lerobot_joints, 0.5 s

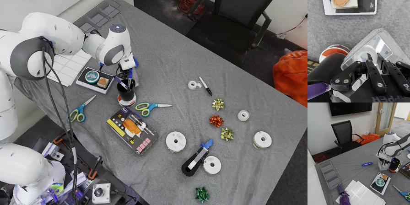R joints 25 36 -16 -110 12 143 74, 604 95 64, -3 -4 -100, 96 29 -4, 19. Camera 193 -443 1052, 35 29 -89, 64 -77 0
{"j1.pos": 25.0, "j2.pos": 36.4, "j3.pos": -16.0, "j4.pos": -110.2, "j5.pos": 12.1, "j6.pos": 143.2, "j7.pos": 73.5, "grip.pos": 21}

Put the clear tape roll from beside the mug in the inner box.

{"j1.pos": 23.2, "j2.pos": 38.2, "j3.pos": -14.4, "j4.pos": -108.2, "j5.pos": 12.6, "j6.pos": 143.6, "j7.pos": 72.2, "grip.pos": 0}
